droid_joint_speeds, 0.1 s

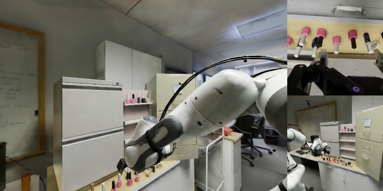R joints -55 -18 70 -141 25 163 -6, 579 127 176, 52 1 -85, -4 100 -1, 88. Camera 35 452 573, 77 -63 1, -63 -77 -1

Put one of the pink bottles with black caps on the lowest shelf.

[-0.17, 0.36, 0.14, 0.08, -0.63, -0.06, 0.25, 0.00]
